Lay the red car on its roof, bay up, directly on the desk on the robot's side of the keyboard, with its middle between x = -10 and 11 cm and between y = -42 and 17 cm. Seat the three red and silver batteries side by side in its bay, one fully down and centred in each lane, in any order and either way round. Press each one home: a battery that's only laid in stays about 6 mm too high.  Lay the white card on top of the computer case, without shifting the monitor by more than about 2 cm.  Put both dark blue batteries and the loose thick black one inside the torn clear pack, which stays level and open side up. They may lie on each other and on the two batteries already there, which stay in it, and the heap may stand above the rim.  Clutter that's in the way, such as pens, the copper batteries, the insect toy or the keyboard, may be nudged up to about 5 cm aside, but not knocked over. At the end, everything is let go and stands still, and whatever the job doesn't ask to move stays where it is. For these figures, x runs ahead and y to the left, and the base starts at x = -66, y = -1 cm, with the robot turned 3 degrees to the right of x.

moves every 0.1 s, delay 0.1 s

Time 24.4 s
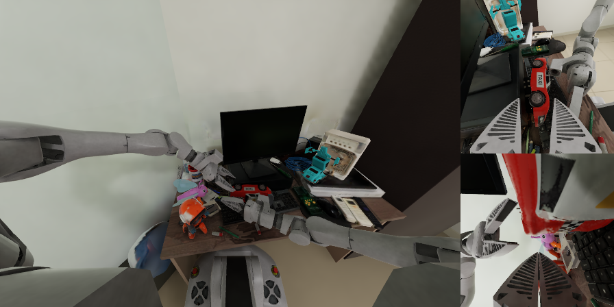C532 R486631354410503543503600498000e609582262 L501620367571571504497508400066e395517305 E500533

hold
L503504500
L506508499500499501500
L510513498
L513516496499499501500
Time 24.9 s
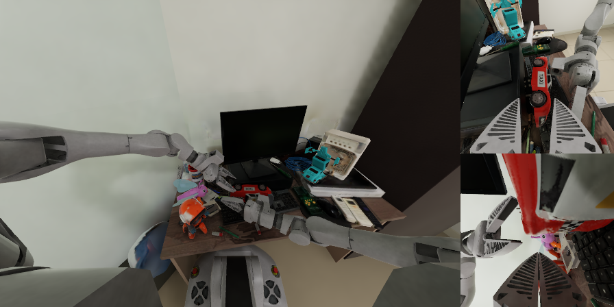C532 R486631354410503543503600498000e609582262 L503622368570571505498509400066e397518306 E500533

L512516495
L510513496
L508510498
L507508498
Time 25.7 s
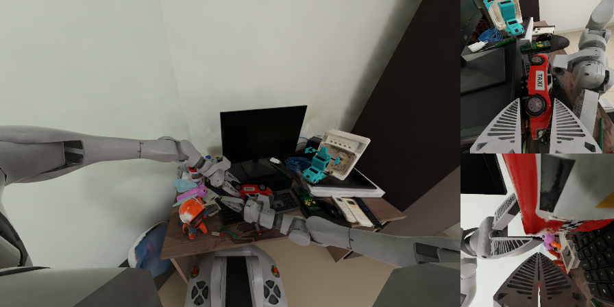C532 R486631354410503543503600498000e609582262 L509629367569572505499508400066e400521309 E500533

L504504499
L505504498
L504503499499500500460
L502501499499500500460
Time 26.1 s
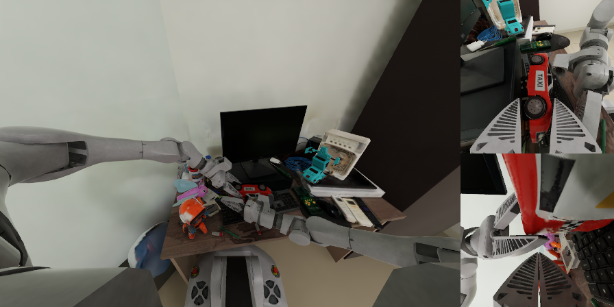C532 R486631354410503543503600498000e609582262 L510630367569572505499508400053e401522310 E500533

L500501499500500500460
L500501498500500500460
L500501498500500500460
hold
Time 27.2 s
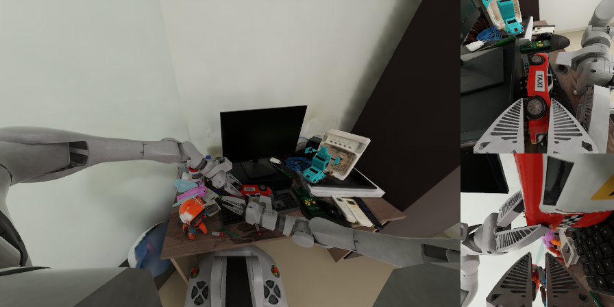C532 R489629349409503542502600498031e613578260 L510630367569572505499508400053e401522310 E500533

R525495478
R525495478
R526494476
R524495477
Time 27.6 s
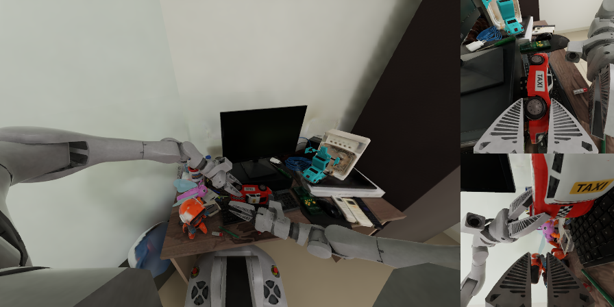C532 R499627339409503542502600497032e620571254 L510630367569572505499508400053e401522310 E500533

R520496482
R517496485
R510498491522500489500
R504500497544499479500
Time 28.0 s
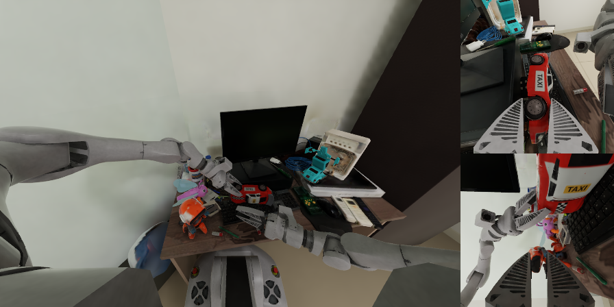C532 R505626333409505541509599509032e623566249 L510630367569572505499508400053e401522310 E500533

R503497503552499477500
R502497503552500477500
R502498504551500477500
R502496503551500477500
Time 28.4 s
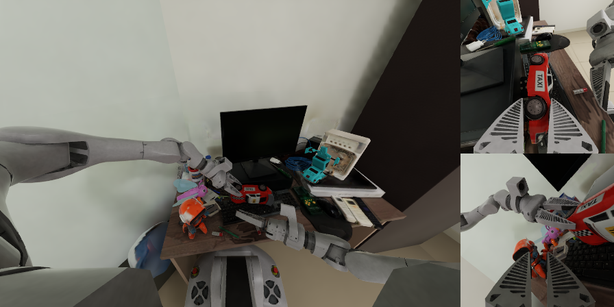C532 R505626333409504541536558573032e622568246 L510630367569572505499508400053e401522310 E500533

R502496503552499477500
R501496502552499476500
R501497501554499475500e490514495
R501497499557498474500e490513493
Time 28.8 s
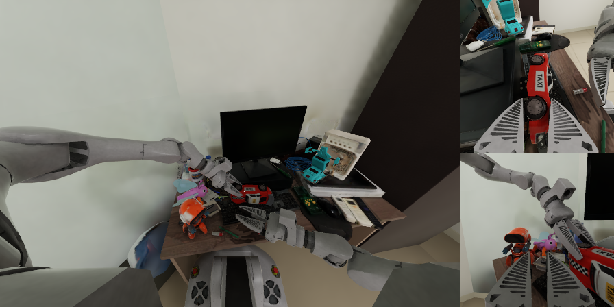C532 R505625334410505543542487590032e620572245 L510630367569572505499508400053e401522310 E500533

R501500497560498472500e492511492
R501500496565497470500
R502500497570497467500
R502498497575497465500
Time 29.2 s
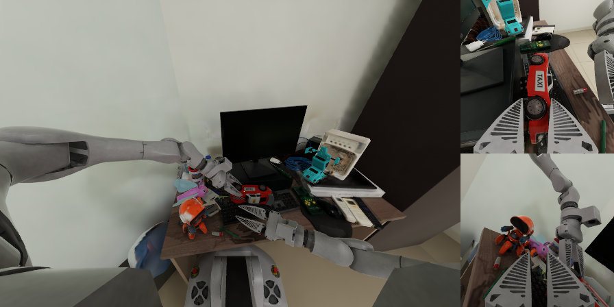C532 R505626334410505543527430566032e619573244 L510630367569572505499508400053e401522310 E500533

R504498497558493469500e507489491
R507497497540490472500e513482497
R509502497519490476500
R509511495503492480500
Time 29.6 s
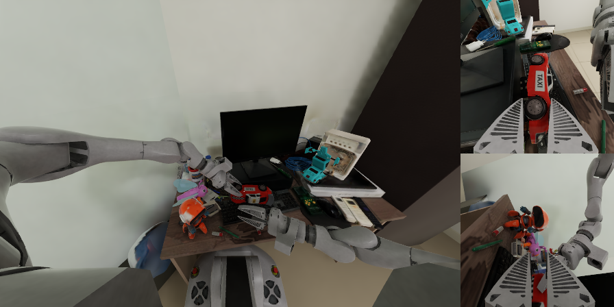C532 R507627334409516538492403522032e622568243 L510630367569572505499508400053e401522310 E500533

R509511497500493482500
R510508501501493482500
R510507502500493482500
R510506502500493482500e503494509
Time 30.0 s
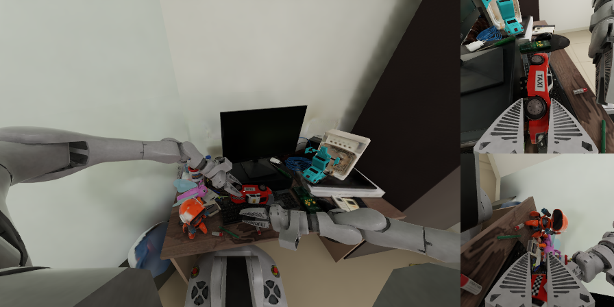C532 R510632333413540529465408521032e626561247 L510630367569572505499508400053e401522310 E500533

R509506501501492482500e499501508
R506511493499492483500
R506508496499492483500
R507504501500492483500
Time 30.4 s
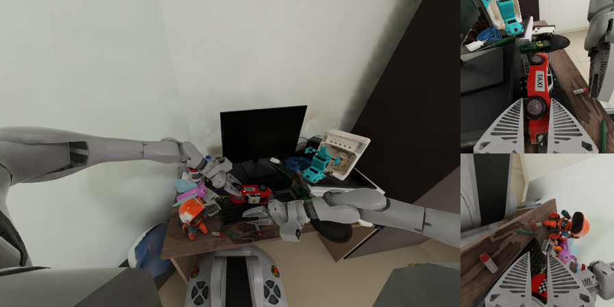C532 R515636333423561520441421515032e626561252 L510630367569572505499508400053e401522310 E500533

R506504501501492483500e489519516
R506503502501492483500e486523517
R504503500500493484500
R504503501501492483500
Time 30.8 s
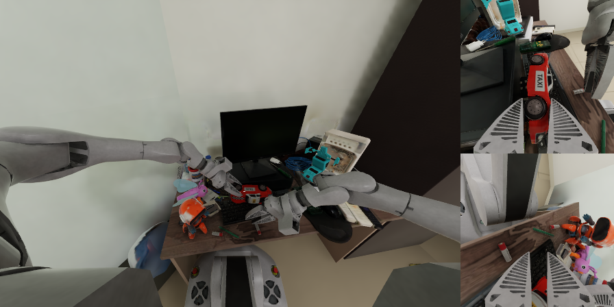C532 R519640332440579513421439509032e622567260 L510630367569572505499508400053e401522310 E500533

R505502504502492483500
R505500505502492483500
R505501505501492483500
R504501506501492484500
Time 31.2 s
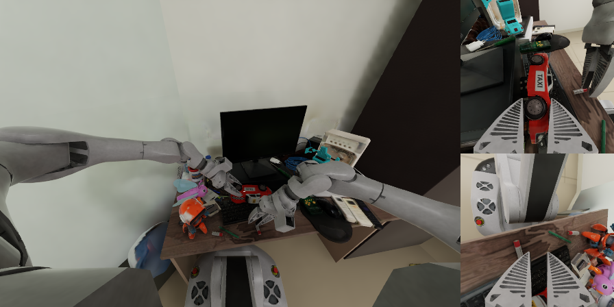C532 R523644331462592507408462499032e616571271 L510630367569572505499508400053e402522310 E500533

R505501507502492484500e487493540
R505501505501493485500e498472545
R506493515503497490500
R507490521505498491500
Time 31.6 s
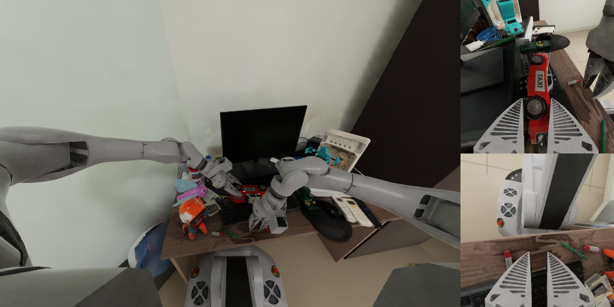C532 R525646331480598505402480490032e611567285 L510630367569572505499508400053e402522310 E500533

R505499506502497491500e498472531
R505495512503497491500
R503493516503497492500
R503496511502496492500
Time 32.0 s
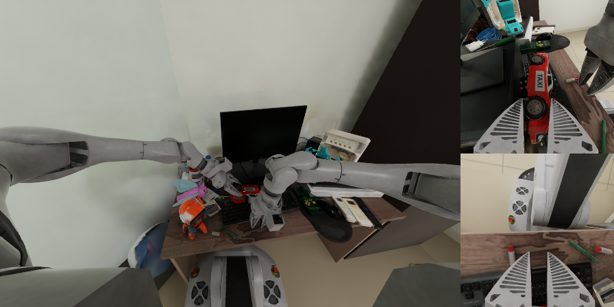C532 R527648330492600504401493485032e610558295 L510630367569572505499508400053e402522310 E500533

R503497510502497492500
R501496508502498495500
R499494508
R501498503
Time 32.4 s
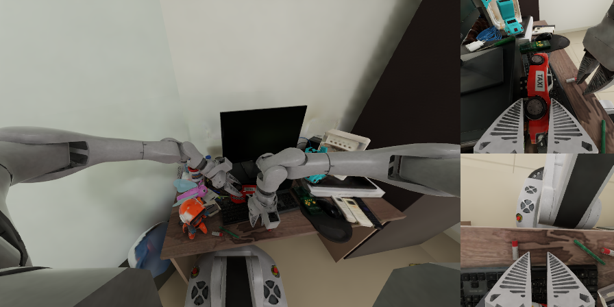C532 R527647332499600506402500482032e607552302 L510630367569572505499508400053e402522310 E500533

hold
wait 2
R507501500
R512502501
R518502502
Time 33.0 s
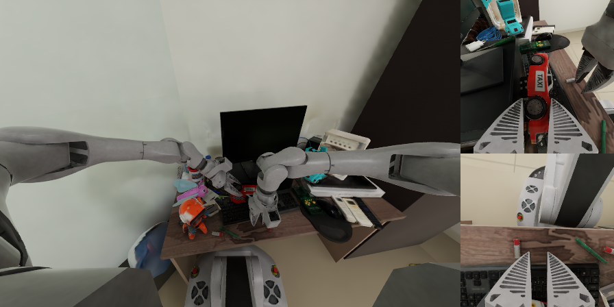C532 R530647333499600505402500483032e608551302 L510630367569572505499508400053e402522310 E500533

R520502504e513480496
R519502504e512477499
R514495513
R510496509
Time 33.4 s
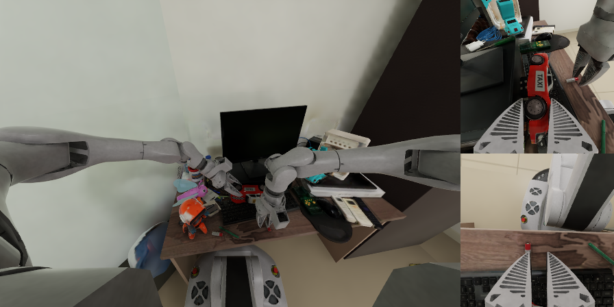C532 R537648333499600505402500483032e612546300 L510630367569572505499508400053e402522310 E500533

R507500503
R506501502e503487502
R505501502e503484504
R504495511
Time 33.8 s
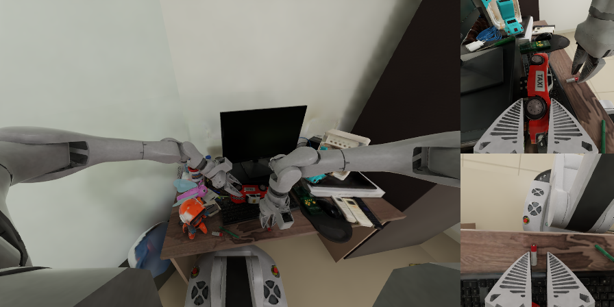C532 R540649333500600504402500482032e614543299 L510630367569572505499508400053e402522310 E500533

R504497509
R505500504
R506501502e502490501
R504500502e501488503
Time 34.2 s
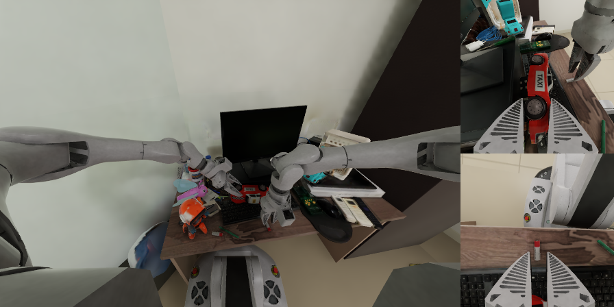C532 R542650333499600504402500482032e615540299 L510630367569572505499508400053e402522310 E500533

R500496508
R498498506
R499500502
R499500502
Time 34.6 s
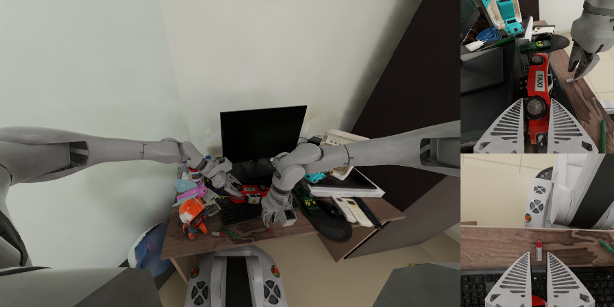C532 R542649335499600505402500482032e615538300 L510630367569572505499508400053e402522310 E500533

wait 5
R500502500499501500492
R500504500499500500492
R499506497499500500495
R499506495
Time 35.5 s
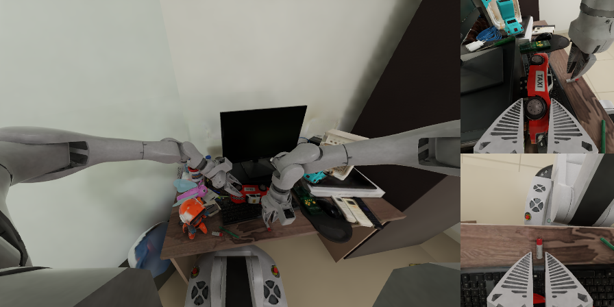C532 R542649336499600505401500483024e615537300 L510630367569572505499508400053e402522310 E500533

R500507496e499494503
R500507497e499493504
R498502504
R499503502
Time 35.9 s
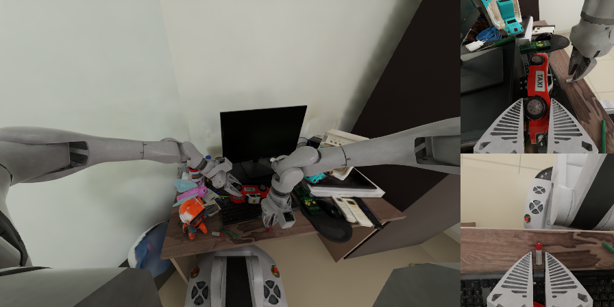C532 R542652335499600505402500483024e614537301 L510630367569572505499508400053e402522310 E500533

R500505499
R500506498
R500505497e499496503
R500506497e499495503
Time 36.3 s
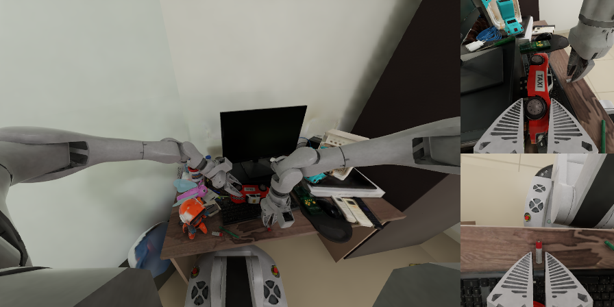C532 R542654334499600504402500483024e614537302 L510630367569572505499508400053e402522310 E500533

R499503503
R499503502
R500504500
R500505499
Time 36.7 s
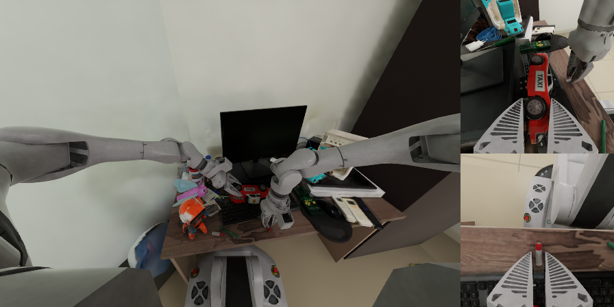C532 R542655335499600505402500483024e613536302 L510630367569572505499508400053e402522310 E500533

R500505497
R500503497
R500502497
R500502497
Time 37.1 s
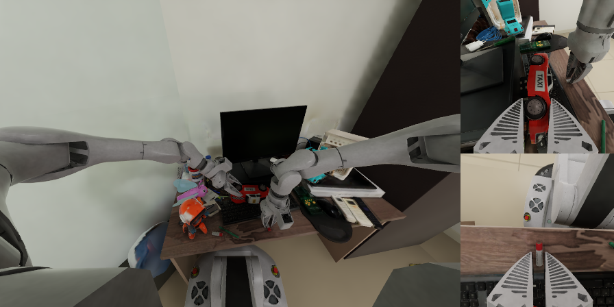C532 R542656335499600505402500483024e613536303 L510630367569572505499508400053e402522310 E500533

R500502497
R500501497
R500501498
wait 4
R500500500500499500476
R500500500500499500476
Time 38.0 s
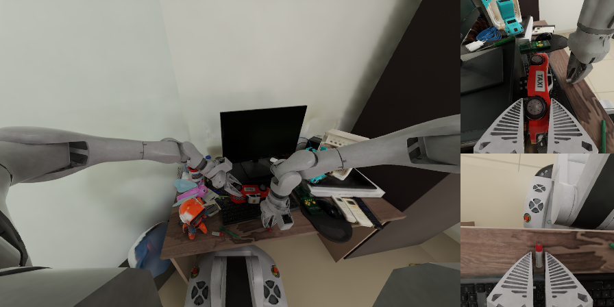C532 R542656335499600505402500483012e613536302 L510630367569572505499508400053e401522310 E500533

R500500500500500500489
R500500500500500500489
R500500500500500500489
R501493500 L500498500
R501486500 L500495500501499500490
R507474500 L500490500503499500490
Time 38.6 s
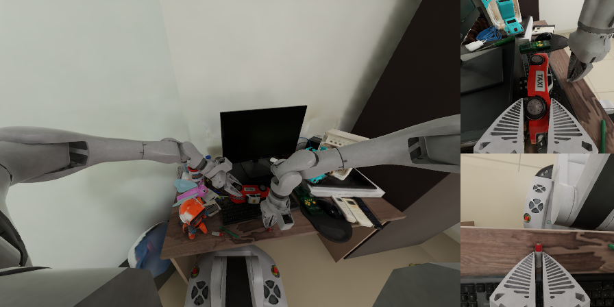C532 R542654334499600504402500482012e614535302 L510630366569572505499508400053e401522309 E500533

R511466501 L500485500505500500490
R508473503 L501487500504500500490
R514477503 L501489498506500500490
R523476500501502500490 L500489496508499500490
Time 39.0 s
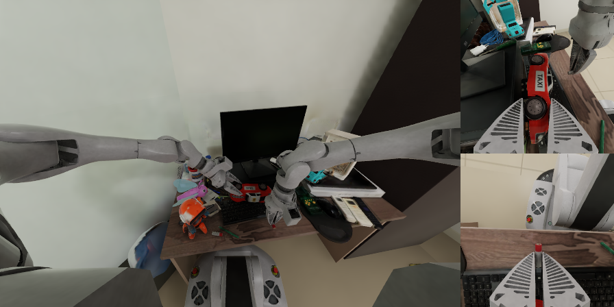C532 R546645333499600504402500482012e618531297 L510627366569572510499515401053e398520307 E500533

R525476499e516483478 L500488495508499500490
R526477498e515484477 L500489492510500500490
R525473501501501501490 L500490489514500500490
R524476500 L500491488513499499490
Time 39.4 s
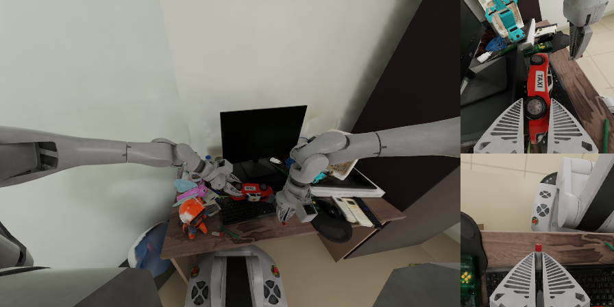C532 R557636332499600504401500484012e624527289 L510624362568570521500530404053e392519301 E500533

R521481499501502500490 L500490485515499499490
R518484499 L500490482518499500490
R510490499e504490491 L501491478519499500490
R503495500e501488499 L500493479519498500490
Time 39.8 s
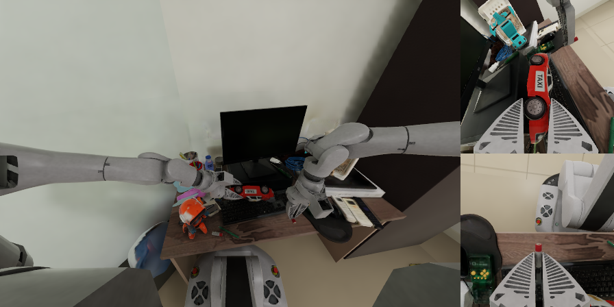C532 R564632329500600503401500485012e627525282 L510620356567563539501552415053e386522293 E500533

R499493509 L500499477519498500490
R500496507 L500502477519498500490e493529484
R500498504 L500506475519499500490e498533488
R500499503e499489503 L500512473518499500490
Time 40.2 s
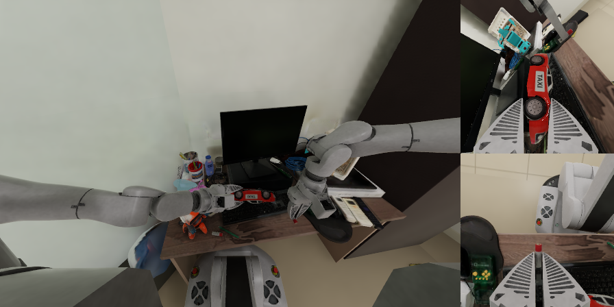C532 R564631331499600505401500485012e627522282 L509620349565549558502575434052e384532287 E500533

R500499503e499487503 L500513473518499500490
R500495508 L502511474518499500490
L501516471518499500490
R501501498 L502517470519499500490
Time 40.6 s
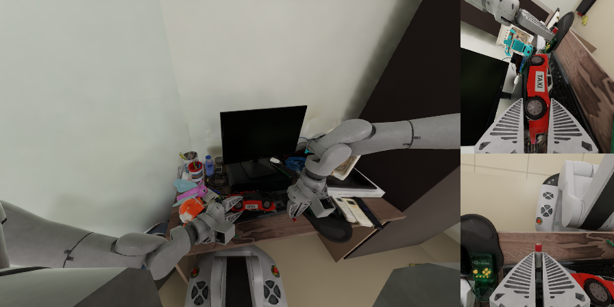C532 R564630332499600506401500485012e627520283 L509624340564531571502590457052e388548286 E500533

R501501498 L502522466518499501490
Re499486503 L503523466517499501490
Re498485504 L504516475511500500490
R500496506 L504512480509500500490e509529478
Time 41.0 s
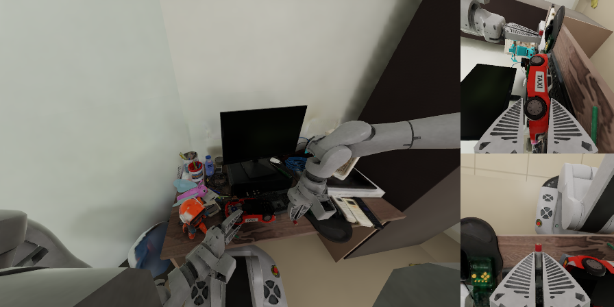C532 R564630331499600505401500485012e627518283 L508633328562516577501598478052e396566283 E500533

L502508484510500500490e507527474
R500501498 L499515478508500500490
R500501499 L500512483507500500490
Re498489503 L502505489506499500490
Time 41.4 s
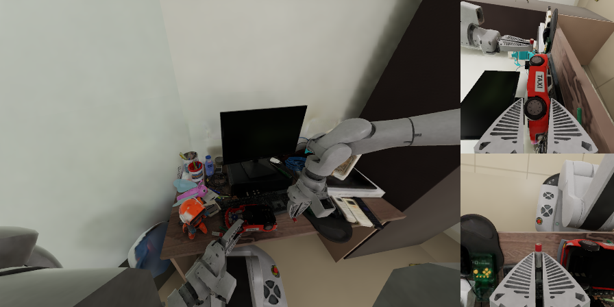C532 R564630332500600505401500485012e627517284 L508636323562507578501600491052e399575276 E500533

Re499489502 L502503492505499499490e502513479
R500498503 L502501494505500499490e498510477
L500507488
L500507491501500500490
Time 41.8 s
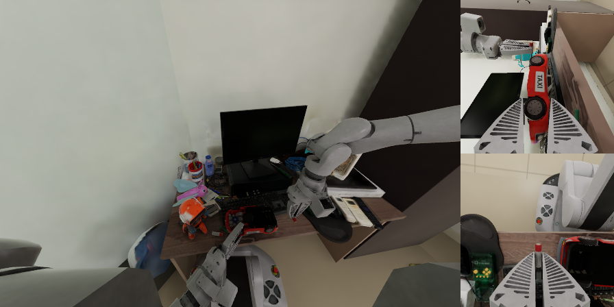C532 R564630332499600505401500485012e626515284 L508638320561503579500600496052e401580270 E500533

L501501496504500499490
L502500496504500499490e500507483
L502500497e498505481
Re499493502 L501504492
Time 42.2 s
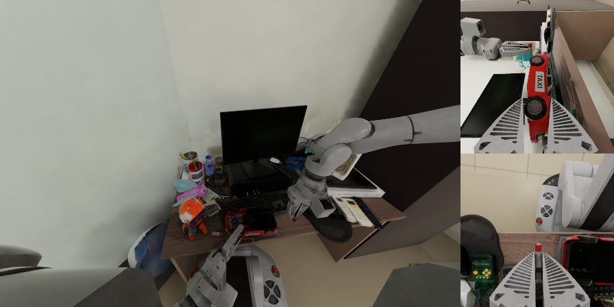C532 R564630331499600505401500485012e626514284 L509638319561499579501600501052e402582266 E500533

Re499493502 L500502496
R500498503 L501497501
L501496501
L501496501
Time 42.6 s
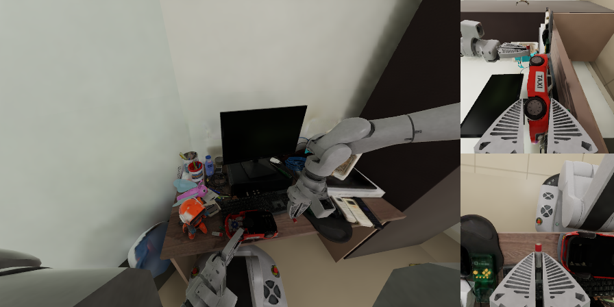C532 R564630331499600505401500485012e626513285 L509639318561499579501600500052e401582264 E500533

L501498501
L501498500
hold
hold
hold
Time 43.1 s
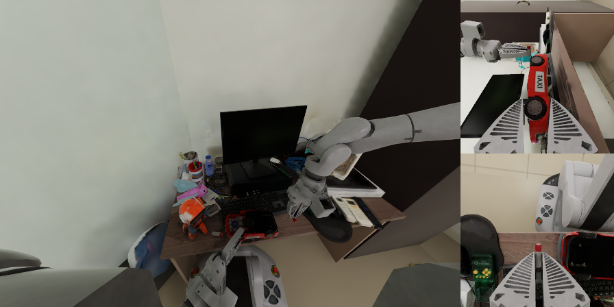C532 R564630332499600505401500485012e626513285 L509639318561499579501600500052e401582264 E500533

hold
R497500499 L500501501
R494501499 L501503501
R487501498499501501490 L501508500
R481501497499502501490 L501512500e503506487
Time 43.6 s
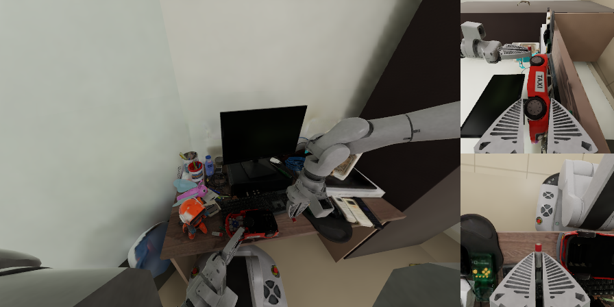C532 R562630332499600506401500486012e625512287 L509640318561498579501600501052e402583263 E500533

R477503497 L501515500500499501490e504508483
R477504496500501499490 L502519494
R479507496 L503517495
R481509496 L502511500
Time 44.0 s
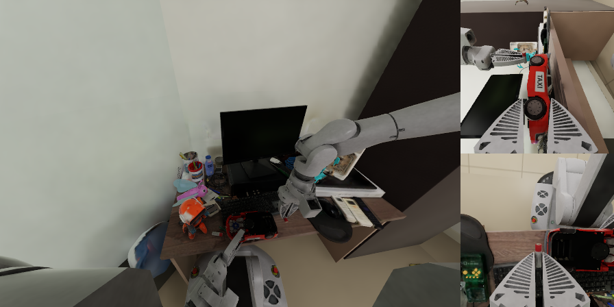C532 R553631332499600506401500488012e622511293 L510644319560498580501600502052e403585259 E500533

R488507496 L500508500e502504488
R490507495 L499506500e499503485
R490507497 L500508493
R490507497 L500508495
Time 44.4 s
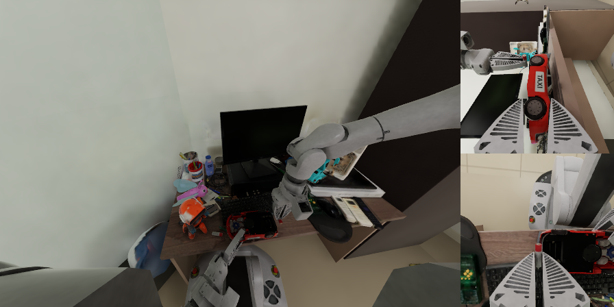C532 R549634332500600506401501488012e618511298 L510646319560498580501600502052e404586257 E500533

R491506497 L500504499
R493505497 L499503500
R495503497 L499503500e499501489
R495503498 L499503500e499501487
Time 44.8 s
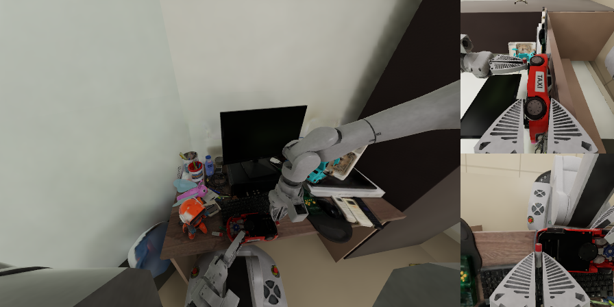C532 R547636331500600506401501488012e617512300 L510646320560497580501600503052e404587255 E500533

R494504498 L500507494
R494504498 L501506496
R494504498 L500503500
R495503498 L500503500
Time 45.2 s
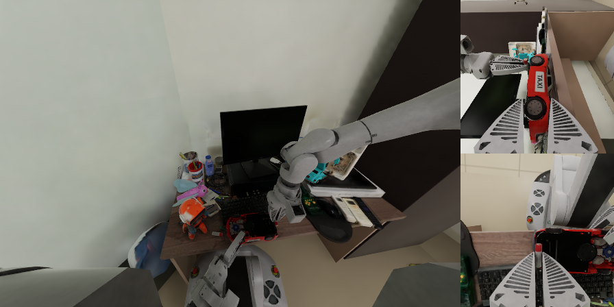C532 R545637331500600506401501488012e616512301 L510647319560498580501600501052e404587253 E500533

R497501498 L500502500e500501494
R498500498 Le500501494
R498500499 L500503497
R498500499
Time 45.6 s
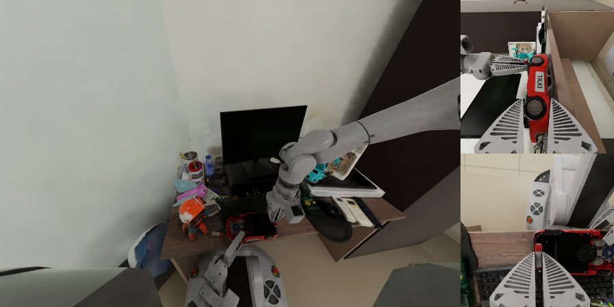C532 R545637331500600506401501488012e615512302 L510647319560498580501600501052e404587252 E500533

R498500498
R499500498
hold
hold
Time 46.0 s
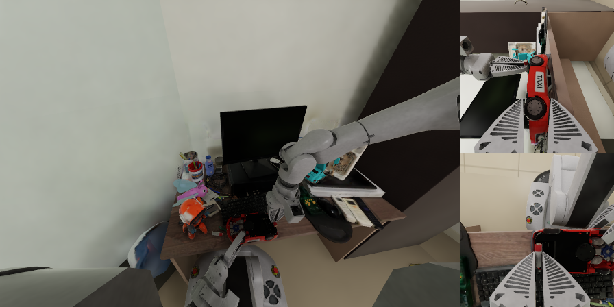C532 R544637331500600506401500488012e615513302 L510647319560498580501600501052e404587252 E500533

hold
hold
R499504500
R499506500
R500507502501501501490
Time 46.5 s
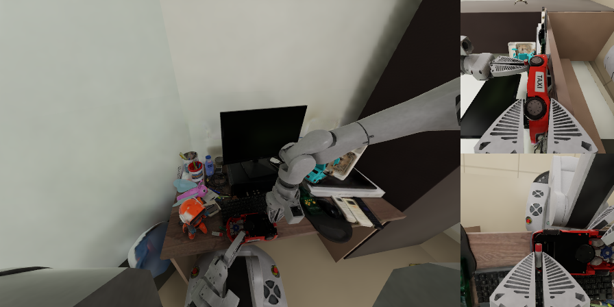C532 R544638330499600505401500488012e615513302 L510647319560498580501600501052e404587252 E500533

R501504504
R502504502
R501506501
R501507502
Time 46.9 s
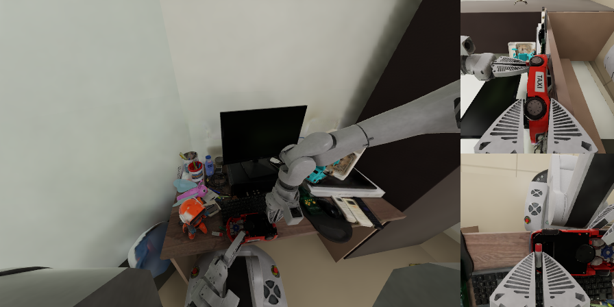C532 R543640331498600506401499489012e615514302 L510647319560498580501600501052e404587252 E500533

R502507502
R502504502
R502502502
R502501502
